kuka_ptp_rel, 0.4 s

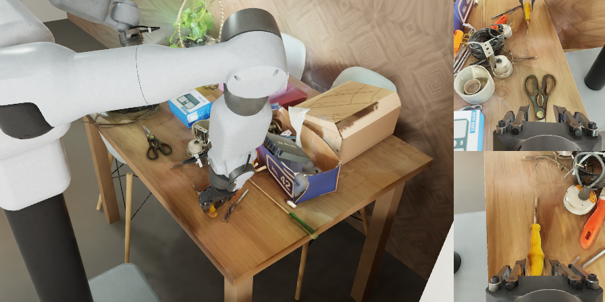R joints 40 55 -127 101 70 -3 -10, 390 -118 16, 5 42 -91, 99 -11 1, 34. L joints -30 -27 92 -77 -36 -17 62, 425 302 120, -11 -57 -82, -98 18 0, 41. Camera -96 -880 902, 46 65 -61, 82 -58 0

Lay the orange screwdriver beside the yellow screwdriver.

R: PTP_REL {A1 0.43, A2 -0.01, A3 -0.18, A4 0.09, A5 -0.26, A6 0.09, A7 -0.35}
R: GRIP(36.8)
L: GRIP(39.5)
